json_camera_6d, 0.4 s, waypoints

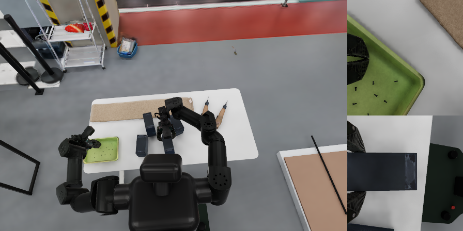R -43 164 1426, 7 69 72, -98 19 -8, 62. L -522 202 1497, 34 16 93, 69 62 -36, 2. Camera 1408, -2 -50 -87
{"right": {"position": [-0.043, 0.164, 1.426], "rotation": [0.189, 0.703, -0.686, -0.979, 0.185, -0.079], "gripper": 0.062}, "left": {"position": [-0.522, 0.202, 1.497], "rotation": [0.637, -0.765, -0.098, 0.693, 0.624, -0.361], "gripper": 0.002}}

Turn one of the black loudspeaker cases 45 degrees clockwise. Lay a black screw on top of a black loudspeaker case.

{"right": {"position": [-0.035, 0.161, 1.423], "rotation": [-0.044, 0.723, -0.689, -0.999, -0.029, 0.033], "gripper": 0.021}, "left": {"position": [-0.521, 0.205, 1.499], "rotation": [0.637, -0.766, -0.092, 0.694, 0.621, -0.365], "gripper": 0.000}}
